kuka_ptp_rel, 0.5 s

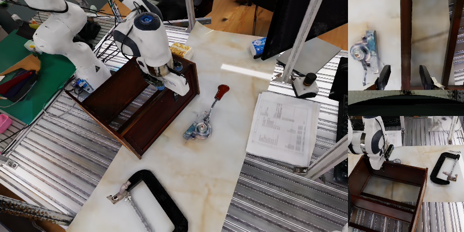R joints -1 6 -5 -133 1 138 142, 507 -49 160, -1 0 -100, -97 24 1, 55. Camera 857 -437 795, -38 40 -84, 88 44 -19

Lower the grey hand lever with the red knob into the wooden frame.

PTP_REL {A1 -0.03, A2 -4.19, A3 -0.08, A4 4.59, A5 -0.77, A6 -8.90, A7 -1.52}
GRIP(56.1)
